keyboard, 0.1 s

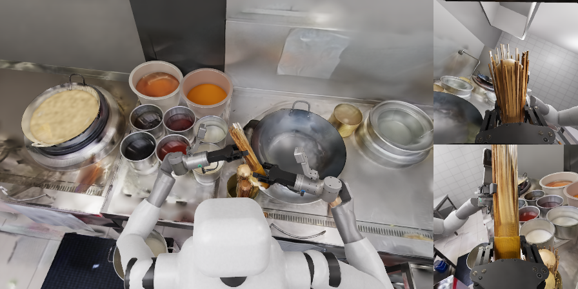R 160 879 454, -93 12 36, 38 29 88, 47. L 107 809 500, 95 -29 8, -8 -48 -88, 39. Camera 1293, 1 84 54, 100 -1 0

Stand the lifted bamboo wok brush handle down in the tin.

R> x37 L> x39
